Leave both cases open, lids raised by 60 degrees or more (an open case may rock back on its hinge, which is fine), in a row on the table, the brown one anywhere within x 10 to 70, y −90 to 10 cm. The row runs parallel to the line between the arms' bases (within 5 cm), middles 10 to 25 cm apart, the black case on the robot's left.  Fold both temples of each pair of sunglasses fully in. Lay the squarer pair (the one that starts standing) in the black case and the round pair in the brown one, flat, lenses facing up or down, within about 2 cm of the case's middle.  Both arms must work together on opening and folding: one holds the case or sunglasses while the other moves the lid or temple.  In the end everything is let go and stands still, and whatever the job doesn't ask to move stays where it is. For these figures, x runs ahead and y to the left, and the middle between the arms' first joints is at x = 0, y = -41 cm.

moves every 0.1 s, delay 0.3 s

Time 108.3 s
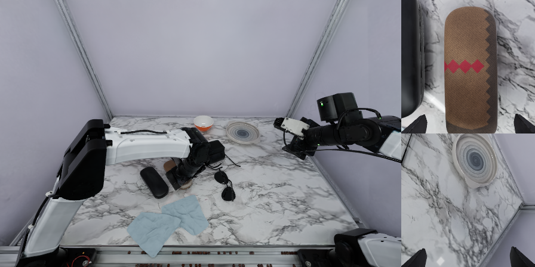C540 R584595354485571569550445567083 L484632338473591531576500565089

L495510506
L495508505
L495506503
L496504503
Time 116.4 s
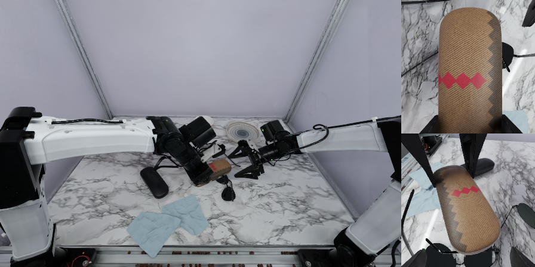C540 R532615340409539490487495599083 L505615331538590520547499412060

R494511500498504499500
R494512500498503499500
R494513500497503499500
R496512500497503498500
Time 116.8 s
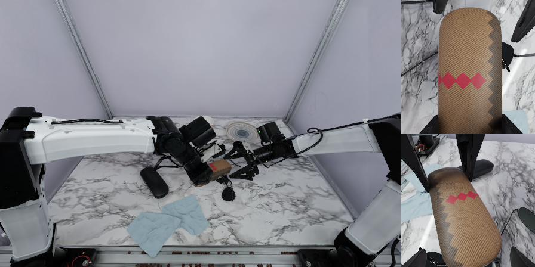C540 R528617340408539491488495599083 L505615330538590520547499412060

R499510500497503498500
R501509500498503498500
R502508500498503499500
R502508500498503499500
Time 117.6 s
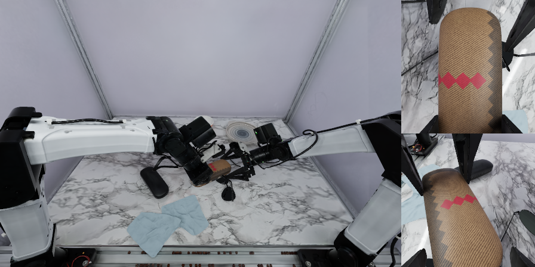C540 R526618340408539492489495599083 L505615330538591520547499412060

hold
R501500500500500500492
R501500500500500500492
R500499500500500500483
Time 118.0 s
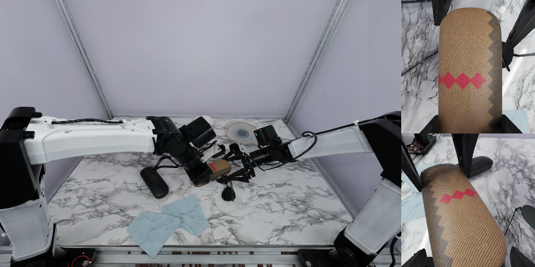C540 R526620340408539492491497600083 L505615330538591520547499412060

R500499500500500500483
R500499500500500500483
R500499500500500500483
R500499500500500500483
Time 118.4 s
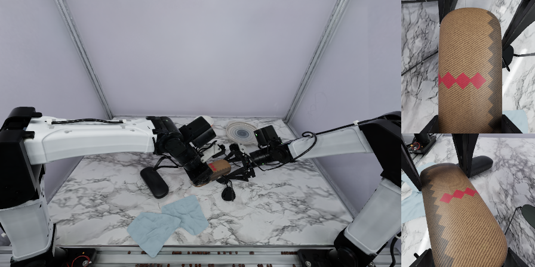C540 R526620340408539493491497600067 L505615330538591520547499412060

R500499500500500500492
R500499500500500500492
R500499500500500500492
hold
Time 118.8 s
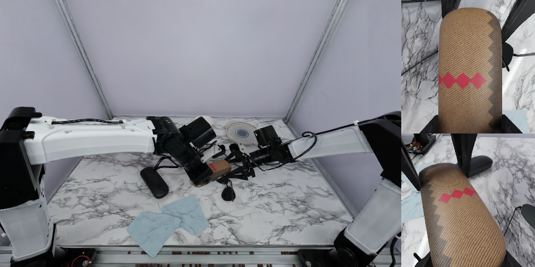C540 R526620340408539493491497600061 L505615330538591519547499412060

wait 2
R500500500501500501490 L500499501497500498500
R500500500502500501490 L500498501494500497500
R500501500504500502490 L500496501488501494500
R500501501506500503490 L501494500482501491500
R499501501508500504490 L501493500479501489500
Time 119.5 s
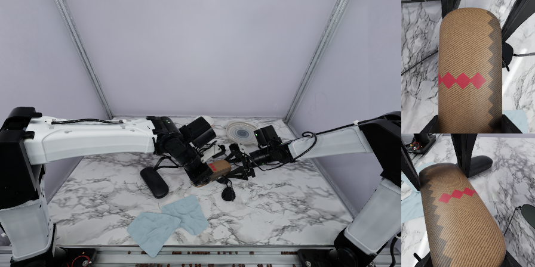C540 R526620340408539493491497600061 L505615330538591519547499412060

R499501501508500504490 L501492501477500488500
R500502501508500504490 L501493500476500488500
R500502501507500504490 L501493500475500488500
R500502501507501504490 L501493501475500488500
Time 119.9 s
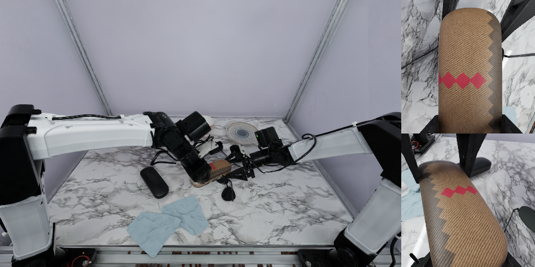C540 R526621340407537495491492599061 L505614331545589507547483413060

R499503501507501504490 L501494501475500488500
R499503502507501504490 L501494501474500488500
R499503503507501504490 L501494502474500488500
R498503503508501504490 L500494503474499488500
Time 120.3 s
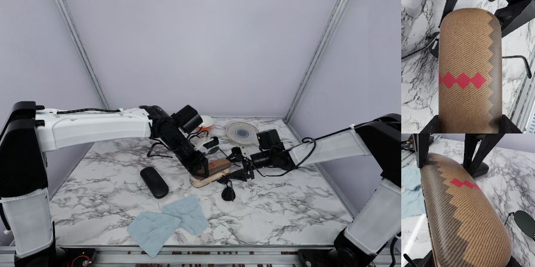C540 R526621340406534497491484598061 L505612331555583489543461419060

R498503503508501505490 L500494503473499488500
R498503504508501505490 L500494504473499488500
R498502504508501505490 L500493504472499488500
R498501505508501504490 L500493504475499489500
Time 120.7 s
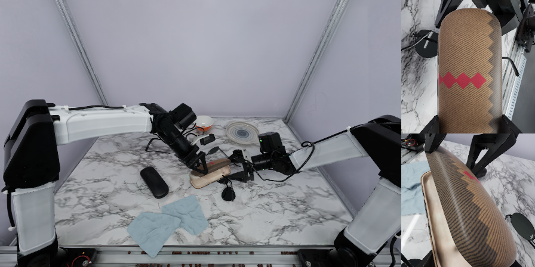C540 R526622340405531500492477597061 L504612332563573473538441429060

R498499504507501503490 L501493503479499490500
R498498504506501503490 L501494503484499493500
R498498504504501502490 L502494502488499495500
R498499504503501501490 L502495501491499497500
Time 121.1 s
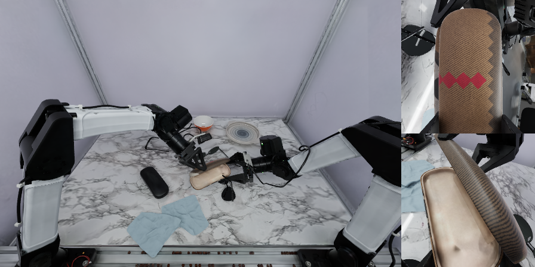C540 R526623340404528501493472596061 L504611333570560460532425442060

R499499504 L502497501492499497500
R499499504 L502497501493499497500
R499499504 L502497501493499498500
R499500503 L502497501493499498500
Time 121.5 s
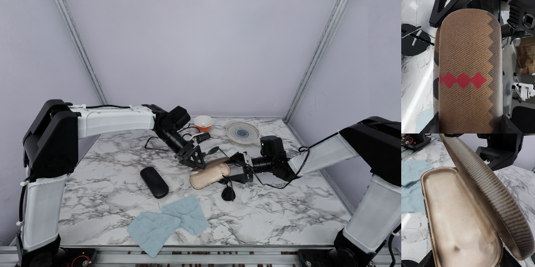C540 R526623340404526502494470595061 L504611333571555457529421447060

R499499503 L502498500495499498500
R499499503 L502498500497500499500
R499498503 L502498499
R499499502 L502499499
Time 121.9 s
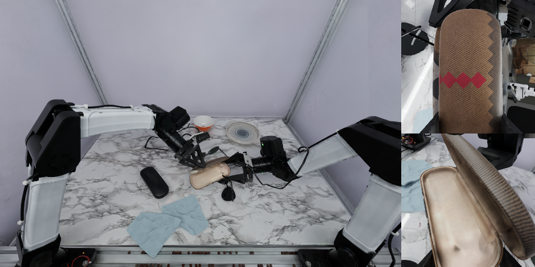C540 R526623340403526502494469595061 L503611334573552455529418451060

R499498502 L502500499
R499498501 L502500498
R499498501 L502500499
R499498501
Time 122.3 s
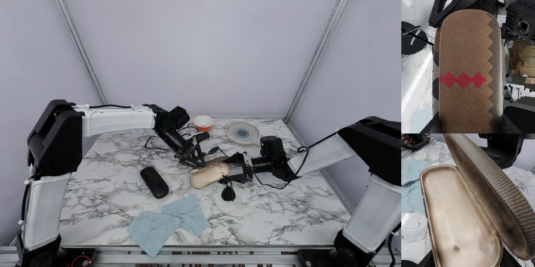C540 R526623340404526503494469595061 L504610334573551455529417453060

R499498501
R499498501
R499498501
R499498500
R499498500
R499498500
R499498500
R499498500
R499498500
hold
L500500499501500499522
L500500499501500499522
L500500499500500500517
R502499499 L497503497
R502499499 L496504497499500503500
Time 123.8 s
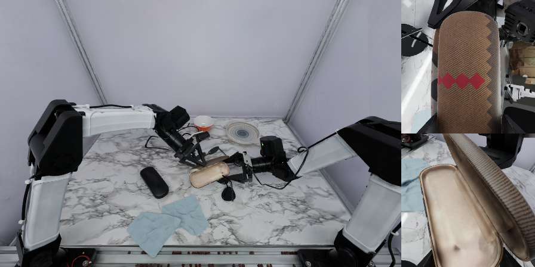C540 R525623341404527504495468595061 L504610335574550455528417452072

R502499499 L495504497499499503500
R502499499 L495504497499499503500
R502500498 L496504497499499503500
R501501497 L496502498
R501501496 L492496504500498502500
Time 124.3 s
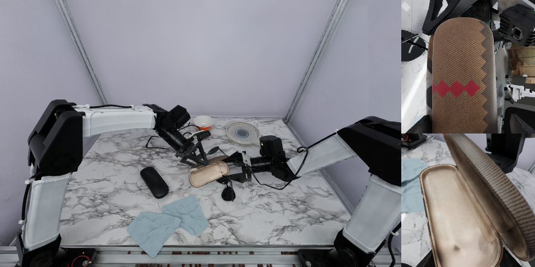C540 R525623341404526505496467594061 L505609335574549455526417452081

R501501497 L486490509500496502500
R501501498 L478482518501493501500
L471473526502490500500
L461470530508488500500
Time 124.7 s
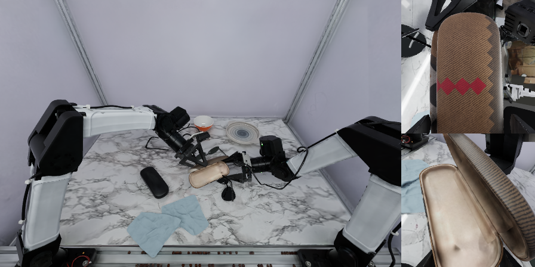C540 R525623341404526503495468595061 L504610334574550454528416453081

L455471529514488501500
R500491499499502499490 L444479521525490505500
R499482498496505497490 L435486518535491508500
R495456496491512493490 L427492518542491513500
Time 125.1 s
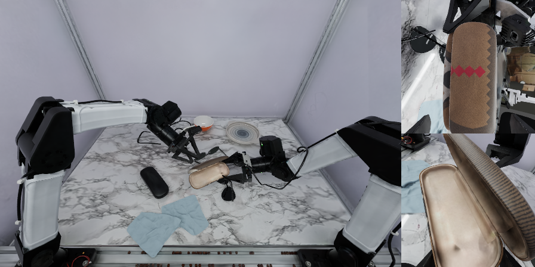C540 R525623340403526502494469595061 L496605340577551461533417456081

R492435496486520489490 L424493523548491515500
R484426496479529485490 L422494529549491519500
R481430497473536482490 L421496531549491522500
R479462502467545480490 L419496533547490526500
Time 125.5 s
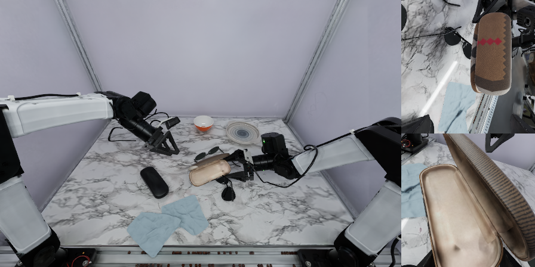C540 R525615339404528506497471596061 L476600341575564483544433441081

R479492508464551478490 L417497533545489529500
R478524515468557481490 L415494533542487532500
R476539522475561485490 L413492533540486534500
R474558530484563492490 L418491531535486533500
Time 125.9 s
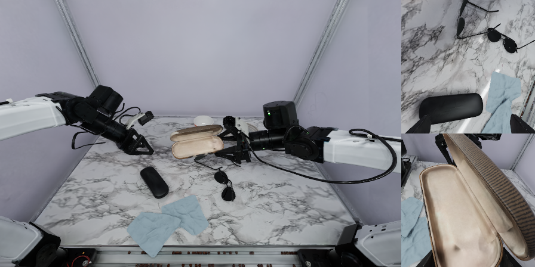C540 R514585336410537522517483597061 L453598344562576519559471425081

R472566534493563498490 L424491529531486532500
R473569537502558505490 L441491526524489526500
R471564539509553511490 L456491523519491521500
R471553538514546516490 L472490520513494514500
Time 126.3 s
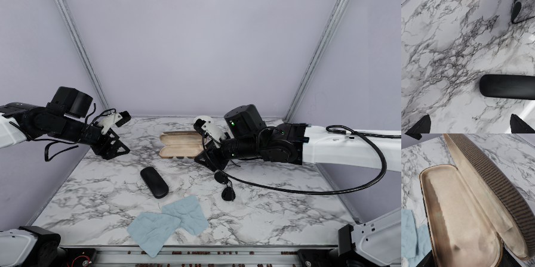C540 R502597335434561544555499583061 L430596348536578551570513430081

R471545536517540519490 L482491517510495509500
R476530530517532519490 L487491515508496506500
R481519524516526518490 L489492513507497504500
R488509519513520515490 L491493512506497503500
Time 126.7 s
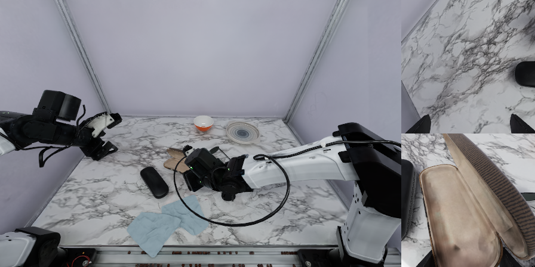C540 R494627340461565565583495555061 L420596351519576563570534437081

R494511515511516511490 L491493511506497503500
R499510511509512508490 L493494510505498502500
R502510508508510505490 L496496507503498501500
R504506506506509503490 L498498504
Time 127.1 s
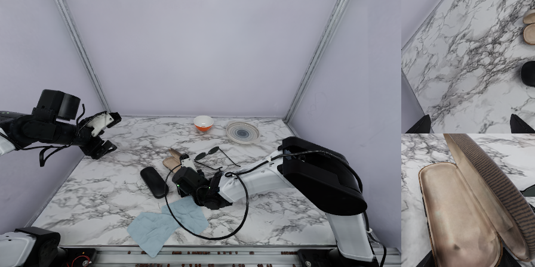C540 R488639344467555576592500540061 L419595352517574565570538439081

R506504505505508502490
R506504504505508501490
R506504504505507501490 L501502500
R506504504505507501490 L501502500
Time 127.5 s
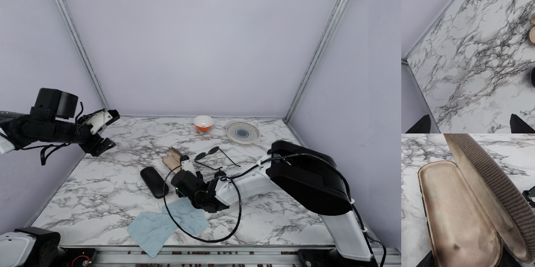C540 R486641346467551579593503537061 L417594354515572568570541442081

R506504503504507501490 L501502499
R507504503504507500490
R507504502502505499490
R506504502501504498490
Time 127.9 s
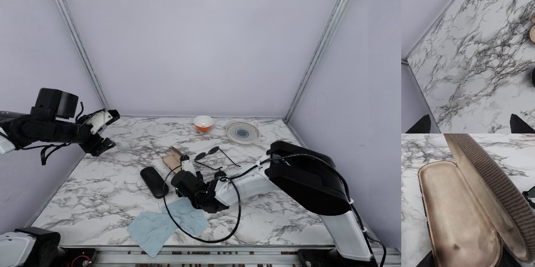C540 R486641346467550580593504536061 L417594354514572568570541442081

R506504501500502497490
R505504501500501497490
R504504500
R504504500
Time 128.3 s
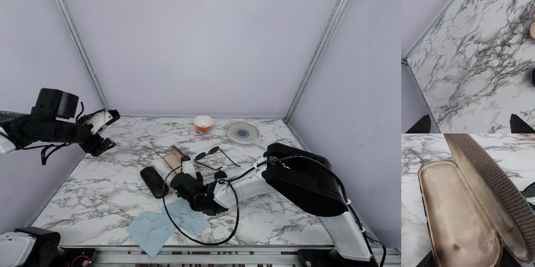C540 R486641346470547583595505532061 L417594354514572568570541442081

R503504499
R503504499
R503504499
R503504499
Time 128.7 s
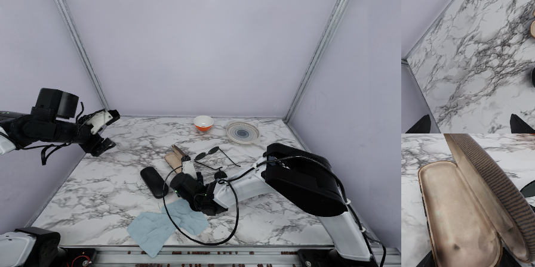C540 R487641347471546584595504531061 L417594354514572568570541442081

R503504499
R503504499
R502504499
R502504499
R502504499
R502503499
R502503499
R502503499
R501503498499500499514
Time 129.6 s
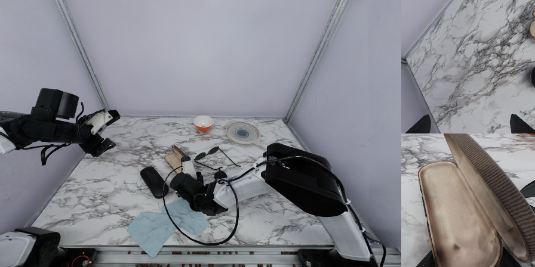C540 R487641347471546584595503531061 L417594354514572568570541442081

R501503499499500499514
R501502499499500500512
R501502500
R500502499
R500502499
